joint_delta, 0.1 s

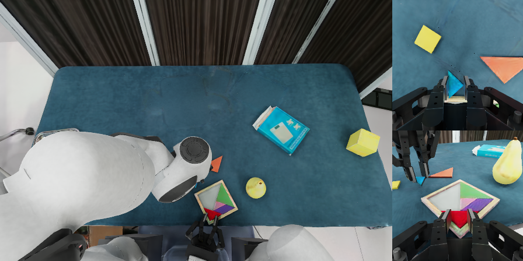R joints 124 25 -20 -160 -57 123 133, 133 -47 25, 87 -25 -42, -27 -96 1, 27. L joints -5 3 -35 -162 10 165 -124, 272 11 47, 1 2 -100, 50 -87 -1, 22. Camera 103 -9 866, 40 2 -91, 3 -100 -1

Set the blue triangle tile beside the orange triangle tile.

R485530505508488566516499 L498544529519574515472478
